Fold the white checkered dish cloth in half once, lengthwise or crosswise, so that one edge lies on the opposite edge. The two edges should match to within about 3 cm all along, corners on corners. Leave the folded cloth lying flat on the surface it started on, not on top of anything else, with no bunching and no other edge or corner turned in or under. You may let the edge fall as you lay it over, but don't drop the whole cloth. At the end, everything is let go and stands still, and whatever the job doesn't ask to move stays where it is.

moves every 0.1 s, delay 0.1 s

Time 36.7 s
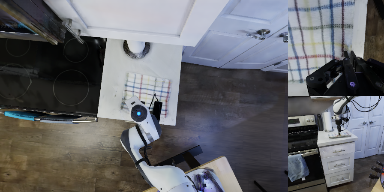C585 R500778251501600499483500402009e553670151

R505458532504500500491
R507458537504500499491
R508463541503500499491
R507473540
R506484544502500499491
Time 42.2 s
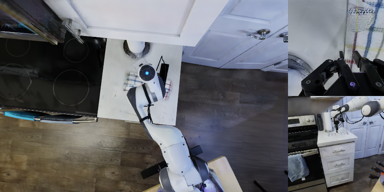C585 R510785306503599514483514402029e550712184

R500487500500501501509
R500475495500501501521
R501465491500501501514
R503457481499501500532
R504452472498501500523
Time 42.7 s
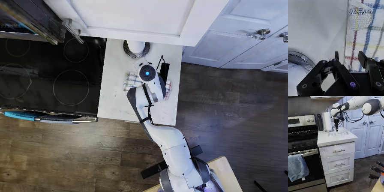C585 R510779306502599516483516403050e550708182

R506453465497501499535
R507455460497501499529
R508463461497501499520
R508470463497501499512
R508479470
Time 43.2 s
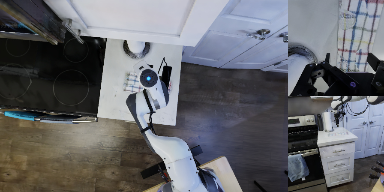C585 R511761298502599516484516403085e552692174

R507485476
R505493485
R503497492
R501500497
hold
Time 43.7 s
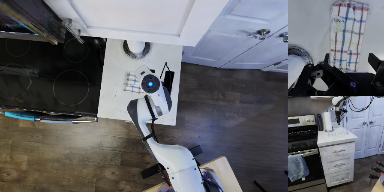C585 R513757290502599514484514402087e553684168

R499499502
R499498503
R499498503
R499498503
R499498503
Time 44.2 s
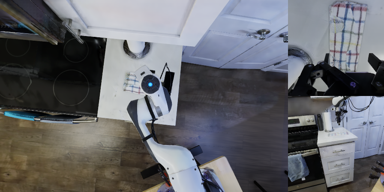C585 R513757290502599513483514402087e553683168

R499499503
R499499503
R499499502
hold
hold
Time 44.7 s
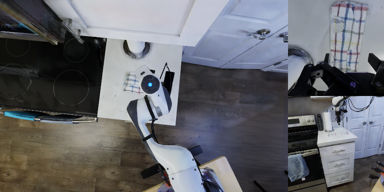C585 R513756290502599514483514403087e553683168

hold
R500502501
R500502501
R500502501
R500502501
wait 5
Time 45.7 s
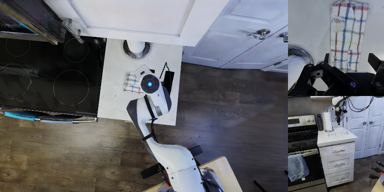C585 R512757291503599514483514403087e553684168

hold
hold
hold
hold
hold
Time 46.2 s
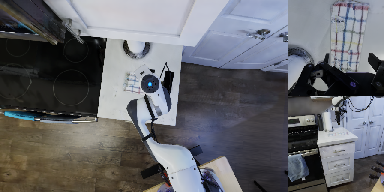C585 R512757291502599514483514403087e553684168

hold
hold
hold
hold
hold
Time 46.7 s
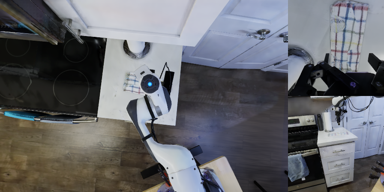C585 R512757291503599514483514403087e553684168

hold
hold
hold
hold
hold
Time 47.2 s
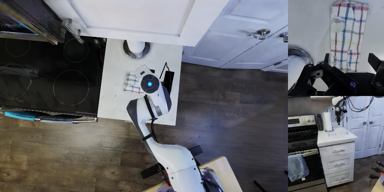C585 R512757291503599514483514403087e553684168

done
